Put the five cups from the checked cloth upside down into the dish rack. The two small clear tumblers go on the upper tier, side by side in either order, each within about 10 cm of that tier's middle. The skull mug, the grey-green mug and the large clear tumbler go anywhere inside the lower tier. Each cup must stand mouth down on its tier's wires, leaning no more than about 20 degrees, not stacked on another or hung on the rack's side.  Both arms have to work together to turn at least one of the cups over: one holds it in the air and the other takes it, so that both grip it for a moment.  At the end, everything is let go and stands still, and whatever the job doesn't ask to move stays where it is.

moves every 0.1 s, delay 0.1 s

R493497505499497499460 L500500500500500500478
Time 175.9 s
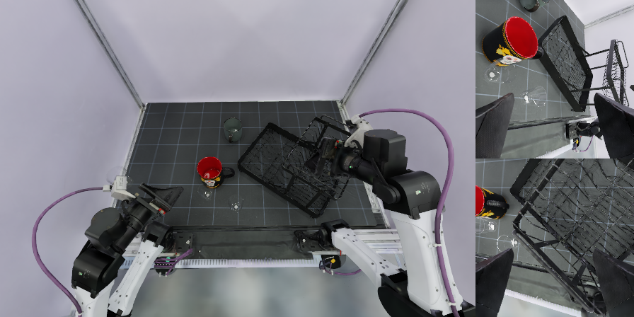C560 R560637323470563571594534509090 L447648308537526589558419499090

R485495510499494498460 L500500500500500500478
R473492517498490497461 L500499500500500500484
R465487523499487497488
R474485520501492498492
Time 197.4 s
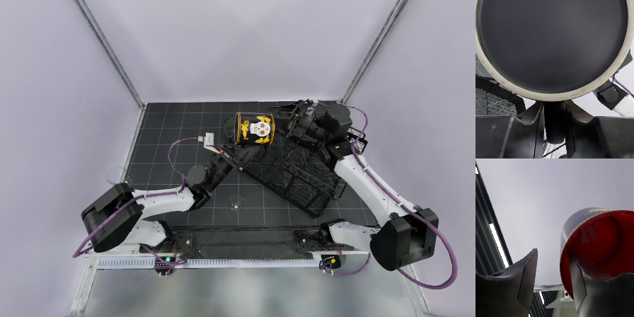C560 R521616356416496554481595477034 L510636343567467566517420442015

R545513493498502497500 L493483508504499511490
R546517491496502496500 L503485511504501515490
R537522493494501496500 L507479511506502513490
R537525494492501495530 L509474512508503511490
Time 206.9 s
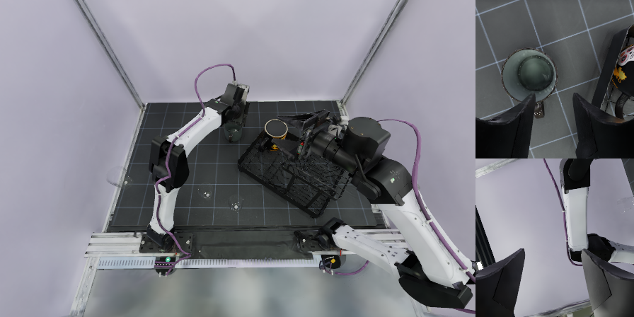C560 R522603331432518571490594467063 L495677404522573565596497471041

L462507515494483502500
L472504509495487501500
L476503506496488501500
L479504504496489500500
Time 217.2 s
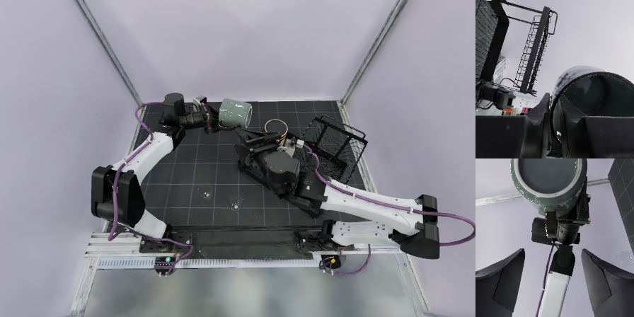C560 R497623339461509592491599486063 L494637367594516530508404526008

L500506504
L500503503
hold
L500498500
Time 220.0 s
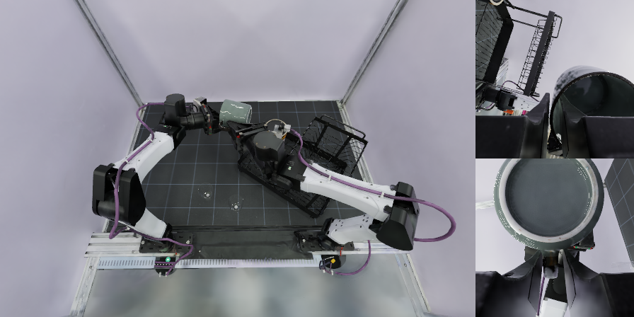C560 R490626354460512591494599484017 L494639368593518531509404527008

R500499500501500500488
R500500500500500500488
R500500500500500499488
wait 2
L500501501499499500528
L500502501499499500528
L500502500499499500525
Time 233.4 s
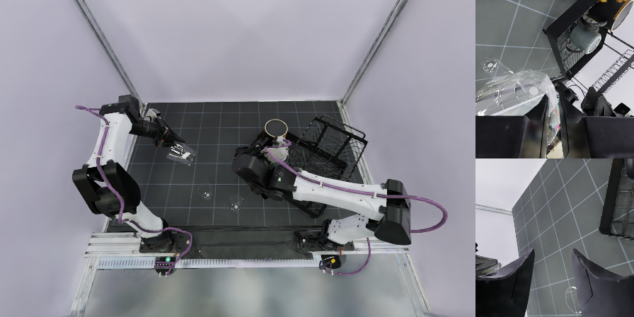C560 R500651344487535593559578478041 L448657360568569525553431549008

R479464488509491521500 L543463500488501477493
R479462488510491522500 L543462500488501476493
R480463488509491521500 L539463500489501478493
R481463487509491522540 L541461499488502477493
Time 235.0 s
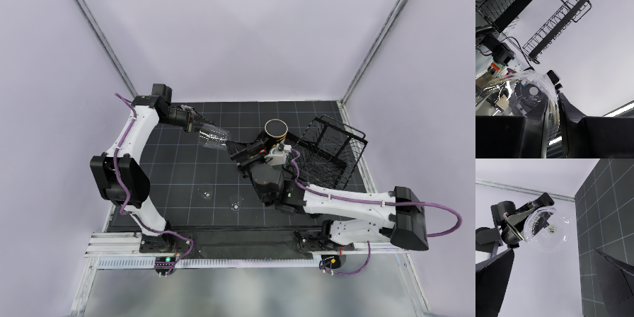C560 R493639339466509594527596500088 L479639362592538507524428566008

R494481491503494509500 L508484496497503492493
R494481491503495508500 L505486496498503493493
R493481492503495507500 L503487496498502494493
R494482492503495507500 L503489495498502495493
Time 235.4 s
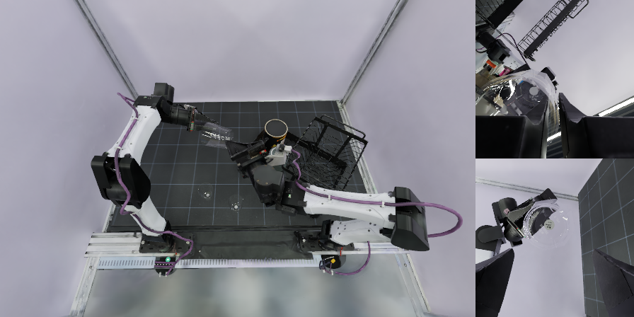C560 R493638339465508593525597501088 L480637362593536507522428566008

R495484493502496506500 L502489495498502495493
R497489495501497505500 L502490495498503495493
R498495497 L502491495499503496493
L502493496499502497493
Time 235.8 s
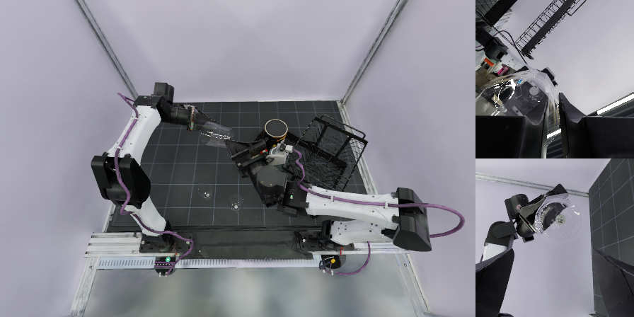C560 R492634337462504593520598504088 L481636362594533506521428567008

R499502500 L501494497
R499502500 L500496498
R499502501 L500497499
R500502501
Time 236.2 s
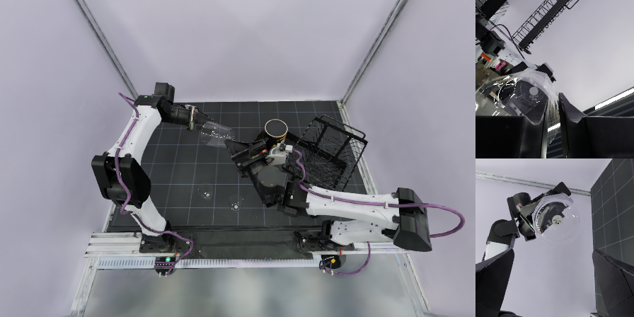C560 R492634337462503592519598504088 L481635361595531504520429567008

R500502501
hold
hold
R500502501
R500502501
hold
R500502501
R500502500
hold
hold
R500502500
R500502500
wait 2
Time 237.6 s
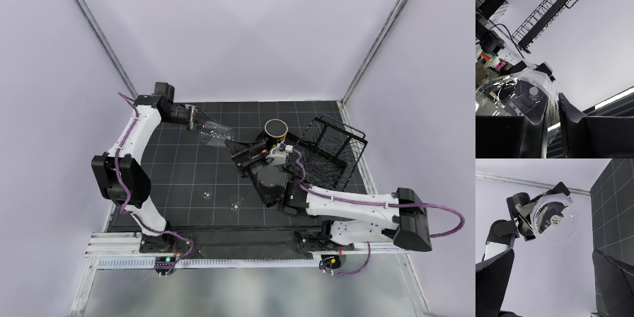C560 R492634337462504592519598504088 L481635361595531504520429567008

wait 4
R498500505501498501500
R496501510502496503500
R493501520502496504500
R490500528502496505500
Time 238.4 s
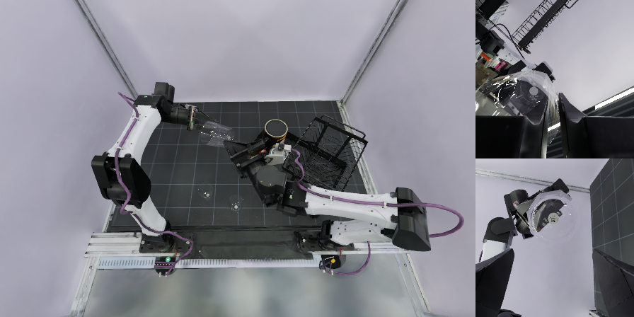C560 R490635338460504591519598504088 L481635361595531504520429567008

R489498531502497505500
R486493528503497505500
R488484522504497506500
R491482518504499505500 L500498499
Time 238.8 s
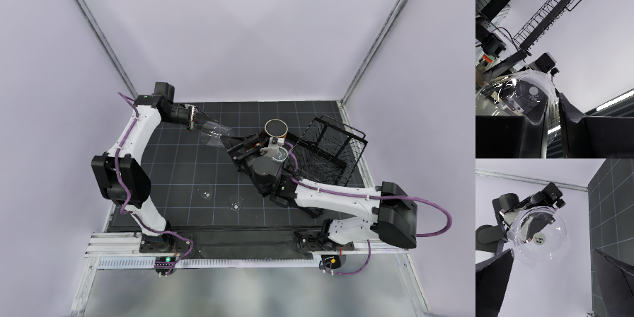C560 R487640346457505590519598503088 L481635362594532505521428567008

R496482512503499505500 L500498499
R499482509503500504500 L500497498
R501482507503501504500 L500497498
R501483506503501504500 L500497498
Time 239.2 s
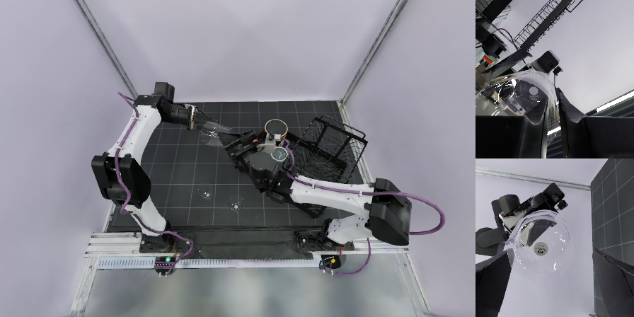C560 R485640348456505590518598504089 L481636362594533505521428567008

R501483506503501504500 L500497498
R501483506503501504500 L500497498
R501484505503501504460 L500498499
R501488503503501503460
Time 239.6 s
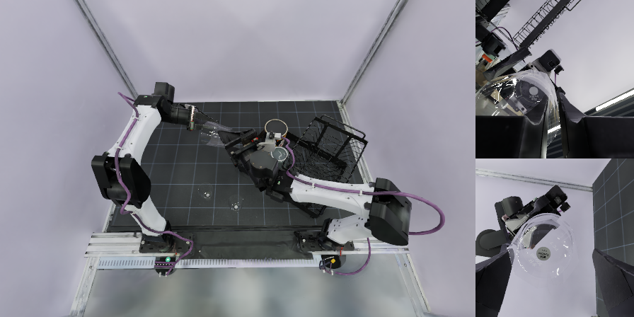C560 R485637350457503590516599504079 L481635361595532504521429567008

R501492501502500502460
R501497501501500501460
R501497501501500501460
R501497501501501501460
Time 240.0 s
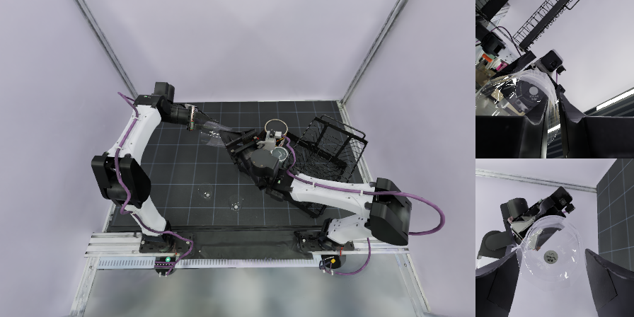C560 R485636350456502590515599505070 L481635361595532504521428566008

R501497501
R501497501
R501497500 L500500500499500500527
R500497500 L500500500499500500527
R500498500 L500501500499500500524
L499503501
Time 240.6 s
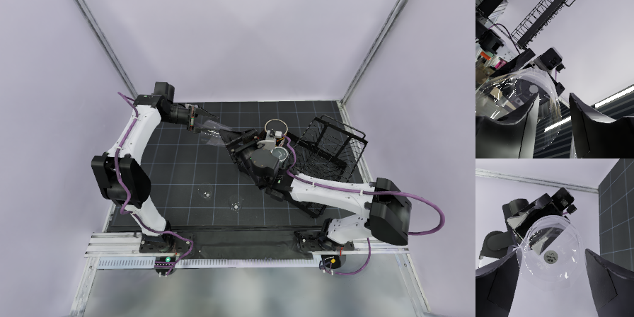C560 R485636350456500590514599506070 L481634361595530503520428567034

L499504502
L499504502
L500504502
R508500498 L494504504
R515500496 L488504505
R521501495499500497490 L480504507
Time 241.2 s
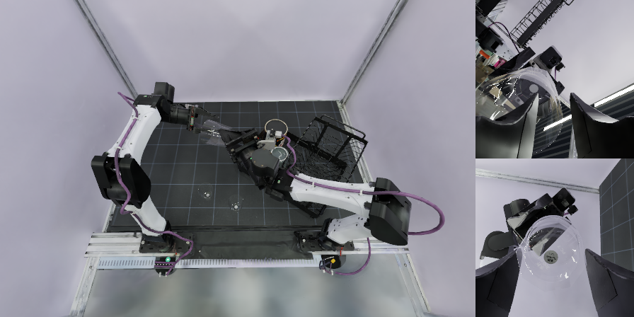C560 R485635350457500590514599507070 L481633360595530503520428567034

R525503494499499494490 L473508509
R519509495497498488490 L477515507503499508500
R511517497495497482490 L484519501507499514500
R507527499493497477490 L492520491512500520500
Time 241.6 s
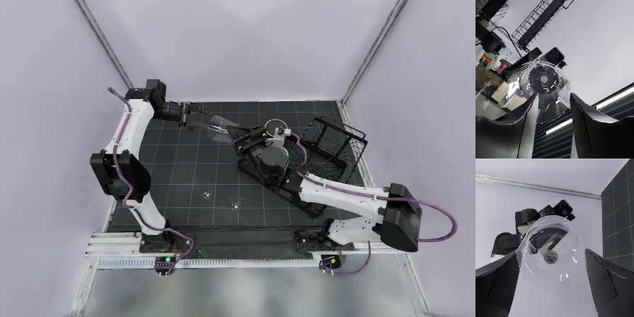C560 R492632350458499591515599507070 L475632363595532506520427565034

R507527501492496474490 L493521487515500524500
R509522503493497475490 L494519481518500526500
R511520503493497475490 L495521476518500527500
R512523502493496475490 L495530474517500528500
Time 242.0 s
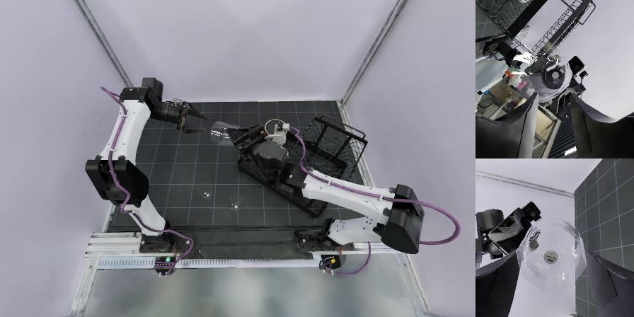C560 R493637352458513590535594502070 L473635360587547512533424556034

R513526502492496474490 L495537477516500529500
R513528503491496474490 L494544480516499529540
R513529503491497473490 L494547482516499530540
R513530503491496473490 L493550482517498530540
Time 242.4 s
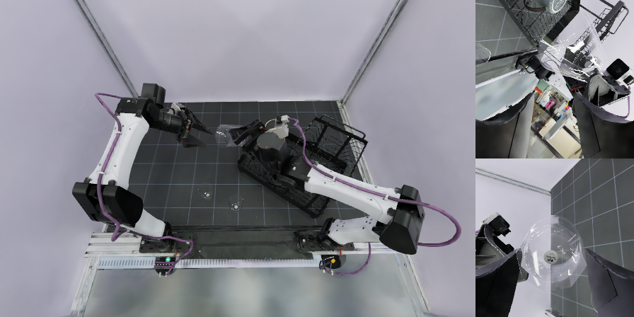C560 R497641354460526588552585499070 L473641349575563518551427545058

R514532503491497473490 L492549484518498530518
R516531503491497473490 L491551486519497530514
R516530503491497473490 L490551488519496529505
R517528503491497474490 L488551491519495529500
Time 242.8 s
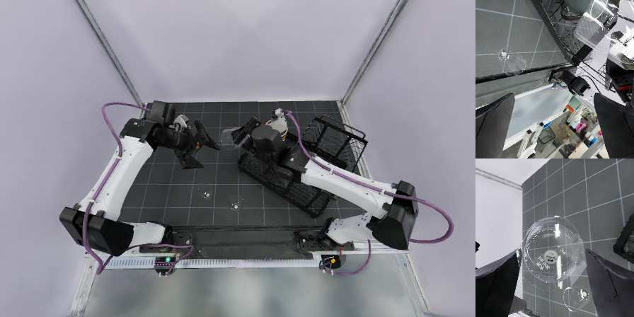C560 R500647356466539586570572495070 L473652338559577526569436533089

R518528503490497474490 L487551493518494529500
R516522500492497480490 L487537503515493522500
R516522499492497480490 L486537504515493522500
R517523498492497479490 L485539503516492522500
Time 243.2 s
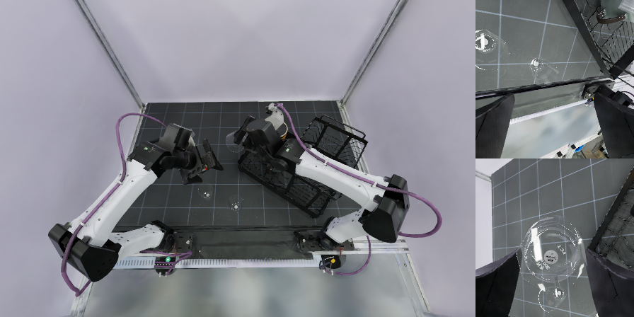C560 R503653359474551582583555493070 L472664330541584536583449523089

R518523501491497477490 L483546497517493525500
R519524503491498475490 L483547492518494526500
R521525502491498474490 L480543498520492526500
R521524500491498475490 L479540503520491525500
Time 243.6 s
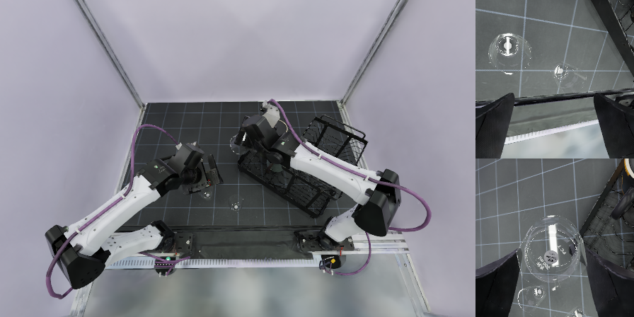C560 R505657361481559578592539493070 L470677322525586545593465515089

R521520498493499479490 L480531508518491520500
R521517498494500480490 L481525512518491518500
R521514498495501482490 L483521512517491516500
R519512499495501483490 L484519511516493515500
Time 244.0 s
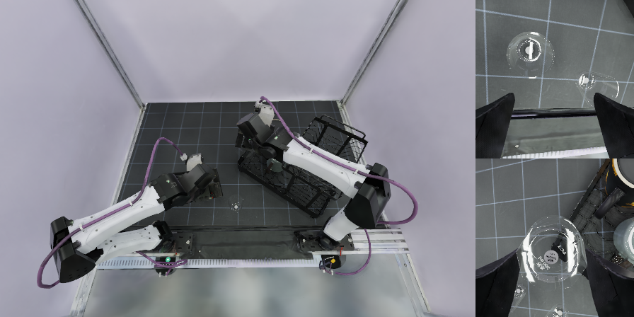C560 R508661362488566574597525494070 L467684320511583555597479512089

R518511498496501484490 L485518510514493514500
R518510497496501486490 L485516511512493512500
R517509497497501487490 L486515511512494512500
R516508497497501487490 L487515511512495513500
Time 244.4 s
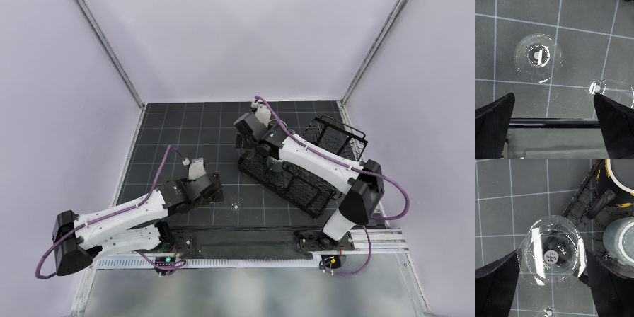C560 R509663362492568573598518494070 L466687319505580560598485512089

R515509498497502486490 L487516511513495514500
R515509498496502486490 L487516511513495514500
R515509496496502486490 L486514511513495513500
R515507495497501488490 L486509511511495510500
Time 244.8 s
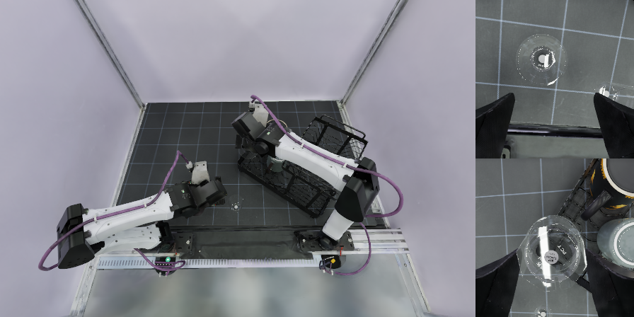C560 R509665363497570572599511494070 L466691319498577564599493511089

R515505494498501490490 L487506512510495508500
R513503494498501492490 L488504511509496507500
R512503494498501493490 L488505510508496507500
R512503494498502493490 L488506509507497507500
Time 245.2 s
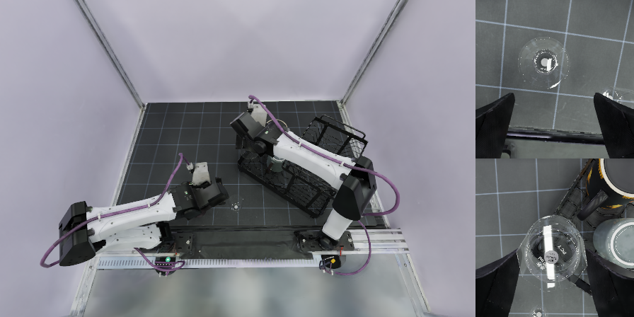C560 R510666363498570571600508495070 L465691320497575566599493513089

R512502494498502493490 L489506509507497507500
R511502495499502494490 L490505508506497506500
R507501496499501496490 L493501507506498504500
R504502497 L495498506505499502500
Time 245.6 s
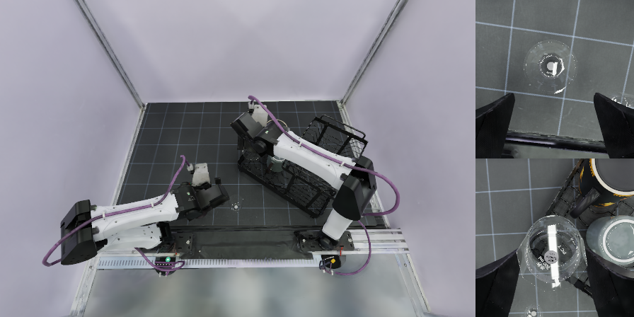C560 R512666362502571570600504493070 L463693321492573568599497514089

R502501498 L497497504503499501500
L498497502
L499498501
hold
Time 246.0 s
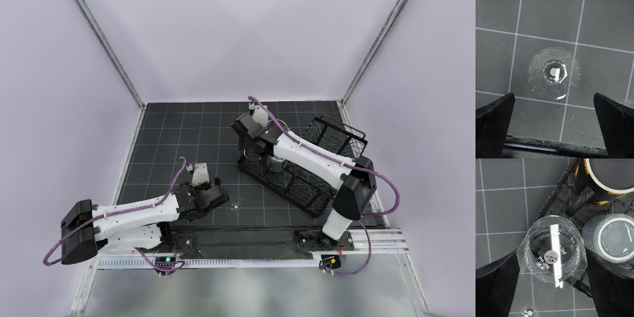C560 R514666362504571570600502493070 L462692322490570570599499515089

hold
hold
hold
hold
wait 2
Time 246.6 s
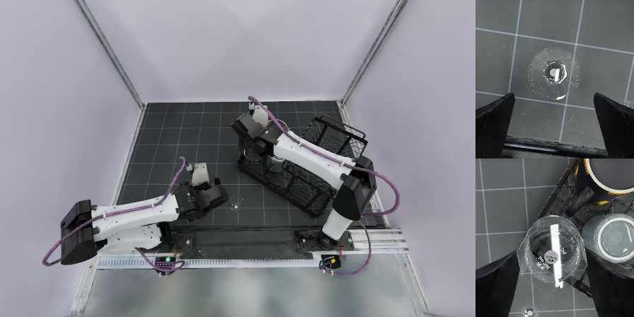C560 R514666362504571570600502493070 L462692322491570571599498515089

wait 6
R500507498498500501490 L500504501
R501513496496500502490 L500508504
R502524495495500502490 L499514508
R501534493494500502490 L498520510
R501539495495500502490 L498526511
R499538498497501504490 L500527511
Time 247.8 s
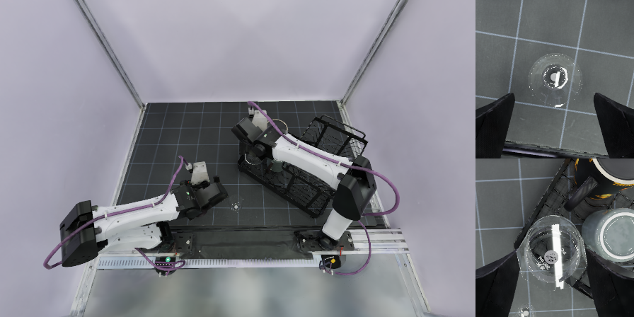C560 R514673360504574567600500494070 L461694324490570570599498516089

R498537501499501504490 L502526512
R497536503499501504490 L503524512
R497532504500501504490 L503522511501502498500
R496530505500501504490 L503520509501502498500
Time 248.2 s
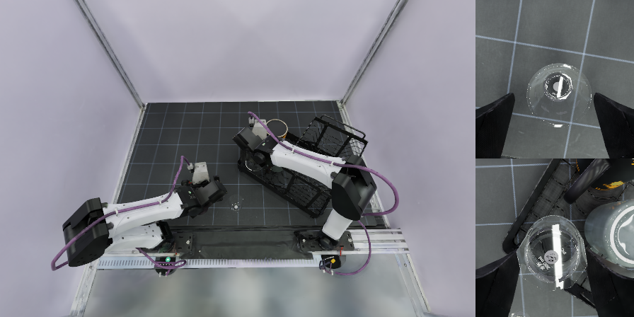C560 R515684359504575566600500494070 L460701328489571570599499516089

R497527504499501503490 L503516507
R498523503499501502490 L503513506
R499517503498501502490 L503509504
R500513502 L501508502
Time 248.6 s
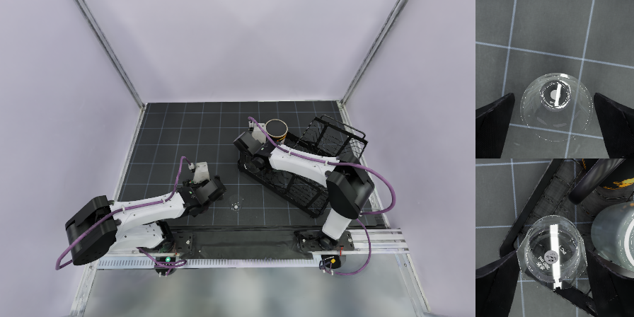C560 R514688359502574567600502494070 L461704330490570571599498515089

R501511501 L500508500
R501511500 L499508499
R502512499497501500490 L498508499
R502511499 L498509498
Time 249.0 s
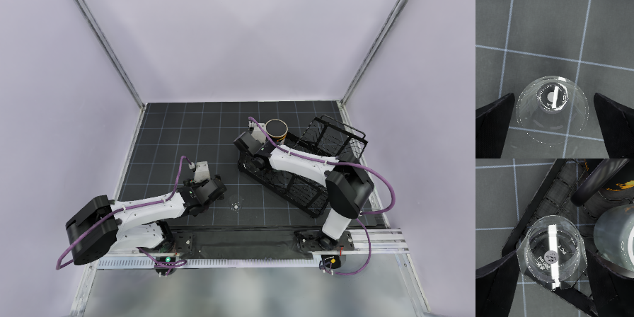C560 R514689360502574567600503494070 L462704330492570571599497515089

R502508499498501500518 L498507498499501501460
R501503499499501501518 L500504499499500500460
R501503499499501500517 L501501500500500499460
R501503498 L501500501500500499460
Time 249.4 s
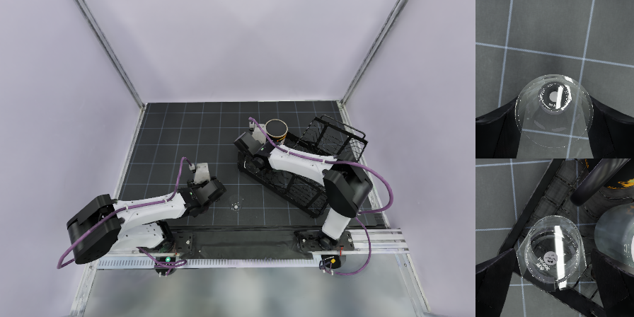C560 R514691360502575566600504493086 L461706330491570570599498514061

R501502498 L501500501500500499460
R501501498 L500500500500500500460
R501500498
R501493491 L500490499
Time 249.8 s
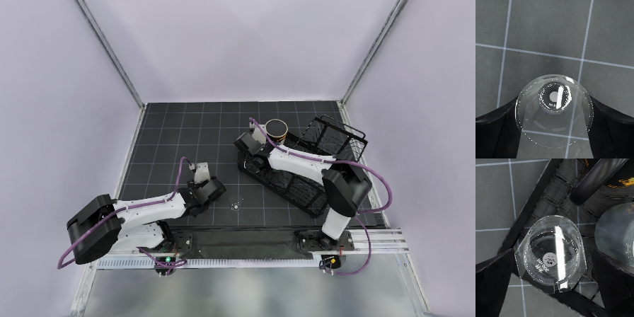C560 R514691360502575566600504492086 L461706330492570570599497514061

R500485485 L500481499
R500473475501499500500 L501469499498500497490
R499460468503499502500 L504457501497500492490
R495452471510498508500 L511451503494500485490
R495452478516498512500 L513454502490501481490
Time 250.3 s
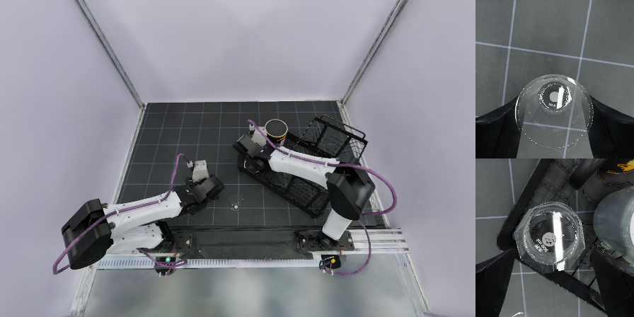C560 R513688354501576565600504494086 L461700330494572569599494515061

R494457484519499514500 L518458499486503479490
R488457489521499516500 L522460496485505477490
R479451493523499519493 L527458494485507476490
R477446494525499521493 L530455494485507474490
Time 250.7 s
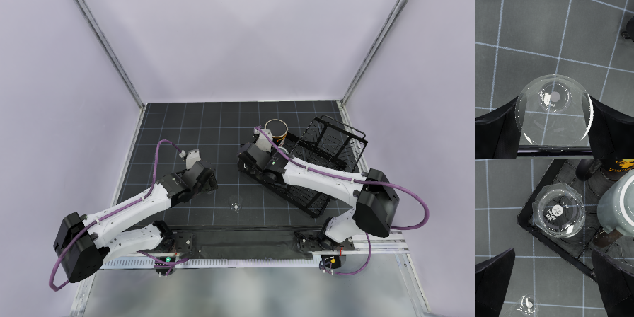C560 R511677347489565575598518499085 L466688332510580559595474519061

R478441494525499522494 L532452494485507473490
R480438492525499523500 L533451494486507472490
R482435490525499523500 L534452493485507472490
R485433487525499523500 L534453493484507472490
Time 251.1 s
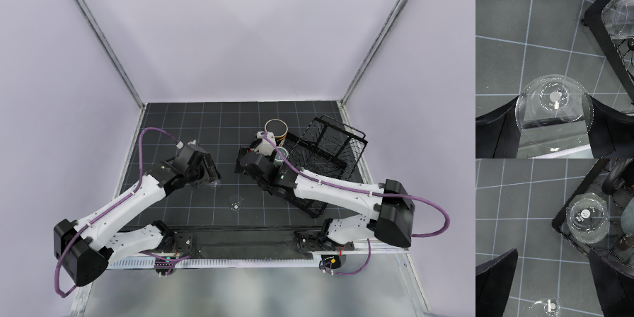C560 R505665343475546586593536508080 L473677332531582548587455520061

R491433483524499522500 L534450494484506472490
R496433480523499522500 L534448494484505471490
R504436476522499523500 L533446494484505470490
R509438472522499523500 L532444493484505470490
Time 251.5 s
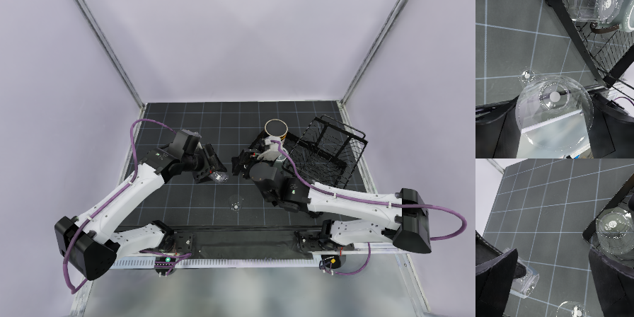C560 R502651337465522591584551520080 L481666333551578536575439525061

R513446468520499523500 L531443494484506470490
R514451466518499523500 L530441494484506469490
R514458468516498522500 L529439494484507469490
R515464470514498522500 L528437495483507469490
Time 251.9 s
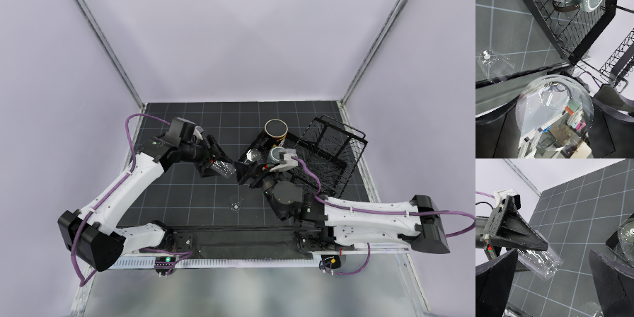C560 R504641327459502591573561531080 L487656333567570525562429533061

R513468475512497520500 L526437495485507470490
R511471480510497518500 L523440495486507473490
R509473485508497516500 L518446495489506476490
R505476491508497514500 L515449497492506479490
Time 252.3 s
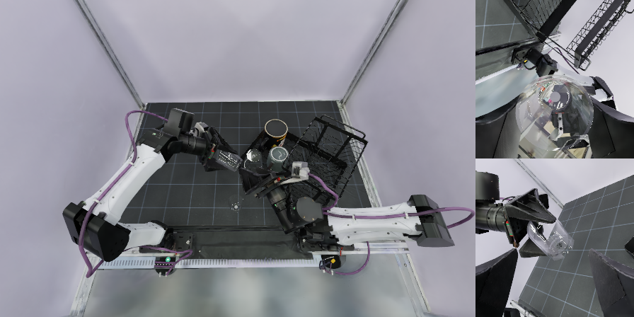C560 R506636320457487589561569539080 L493645333581557513547423543061

R502480494507497511500 L512454498494505481490
R499483496507496509500 L510458498495505483490
R496486496506496506500 L509461498497505485490
R496489496506495504500 L508464497498505487490
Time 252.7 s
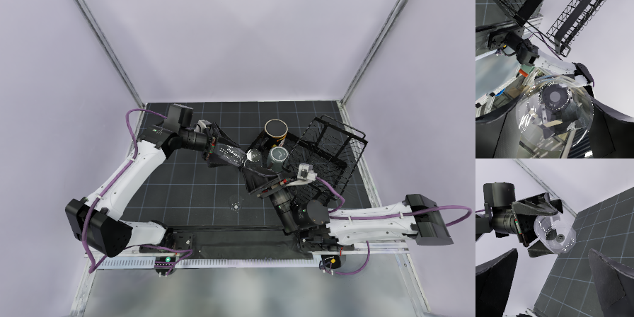C560 R507632319458478588551574543080 L496638334588546507537421549061

R494489497506495504500 L507465497499505488490
R494491498506495503500 L506466497499504489490
R493492500506496503500 L505467497499504489490
R493492500506496502500 L504468498499504490490
